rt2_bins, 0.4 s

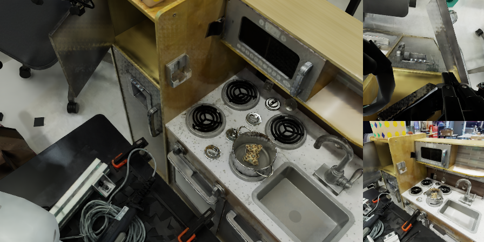R 379 411 491, 3 3 -100, -18 98 3, 0. Camera 137 -292 1084, 34 42 -84, 78 -62 0

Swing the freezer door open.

0 128 128 128 128 129 129 254
